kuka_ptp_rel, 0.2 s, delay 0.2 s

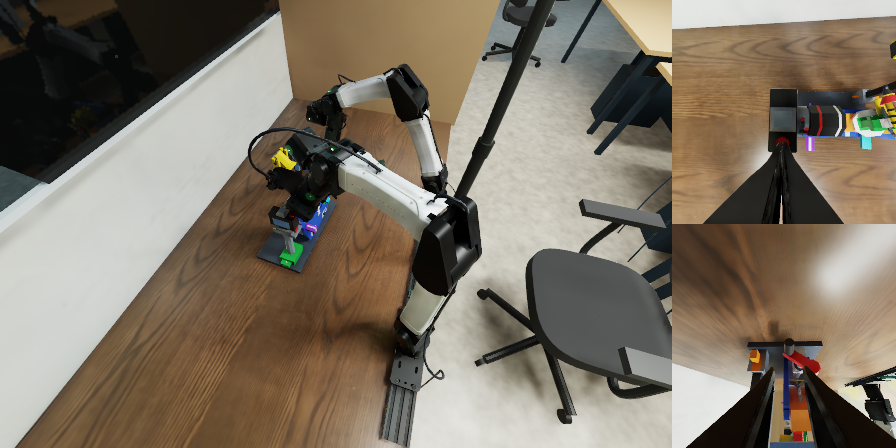R joints -11 120 93 -68 -30 82, 392 -242 87, 3 50 -87, -100 7 0, 29. L joints -29 92 89 -59 -13 -23, 359 93 233, 52 -2 -86, -6 -100 -1, 0. Camera 117 508 782, 19 -59 -79, -95 -31 0

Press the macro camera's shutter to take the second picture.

R: GRIP(30.1)
L: PTP_REL {A1 0.04, A2 0.08, A3 0.56, A4 -0.47, A5 0.01, A6 0.05}
